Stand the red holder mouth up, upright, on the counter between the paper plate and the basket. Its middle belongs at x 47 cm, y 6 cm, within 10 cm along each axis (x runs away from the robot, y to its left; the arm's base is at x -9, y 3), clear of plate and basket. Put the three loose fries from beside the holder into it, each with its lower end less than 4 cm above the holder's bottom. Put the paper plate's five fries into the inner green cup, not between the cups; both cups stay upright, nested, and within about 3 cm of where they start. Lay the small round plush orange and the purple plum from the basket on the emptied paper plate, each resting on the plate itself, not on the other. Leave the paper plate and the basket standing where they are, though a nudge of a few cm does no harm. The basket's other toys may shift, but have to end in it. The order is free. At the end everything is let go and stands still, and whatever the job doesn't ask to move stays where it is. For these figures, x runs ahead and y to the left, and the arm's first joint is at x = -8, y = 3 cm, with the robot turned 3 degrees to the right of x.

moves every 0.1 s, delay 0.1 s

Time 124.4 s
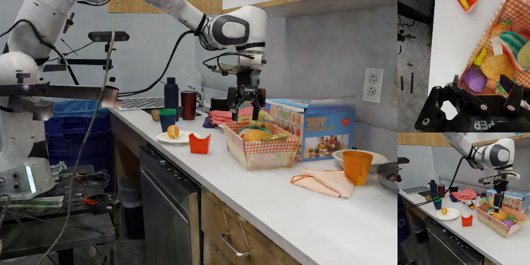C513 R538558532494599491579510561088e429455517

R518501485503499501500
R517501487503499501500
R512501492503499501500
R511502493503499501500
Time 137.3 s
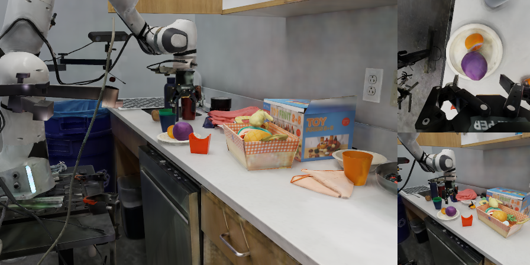C513 R486561601497600497580504560087e408445529

R497493500
R497497500
R498498500
R498498501
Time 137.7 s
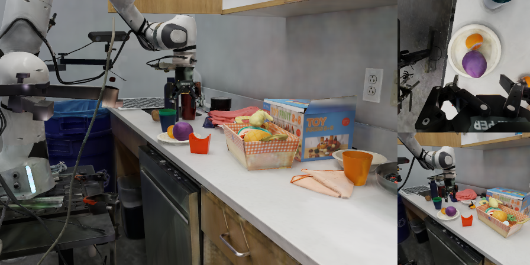C513 R485560601497600497579504561087e407444528

R498498501
R499498502
R499499502
R500500502
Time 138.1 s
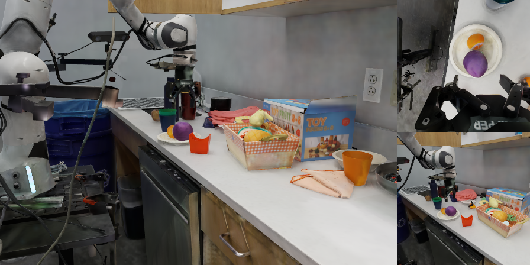C513 R485559601496600496579506561087e407444528

hold
hold
hold
hold
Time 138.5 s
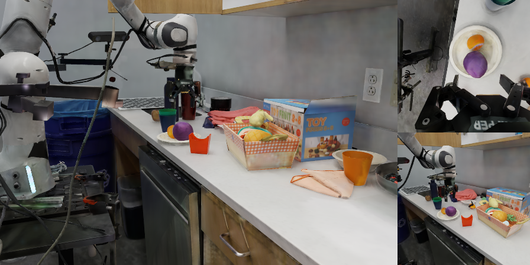C513 R485559601496600496579506561087e407444528

hold
hold
hold
hold
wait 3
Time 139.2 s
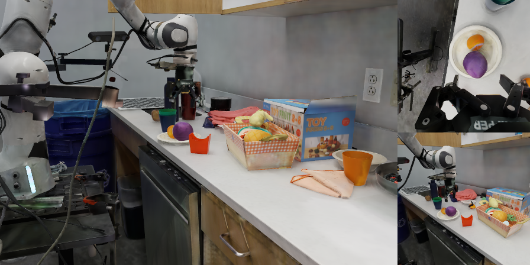C513 R485559601495600496579506561087e407444528

hold
hold
hold
hold
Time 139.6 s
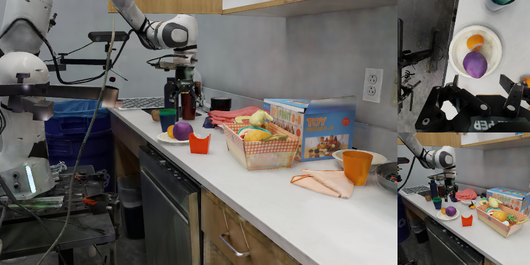C513 R485559601495600497579506561087e407444528

hold
hold
hold
hold
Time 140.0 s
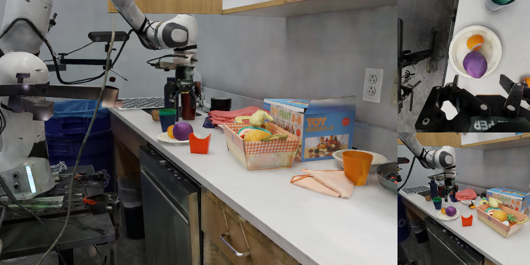C513 R485559601495600497579506561087e407444528

done
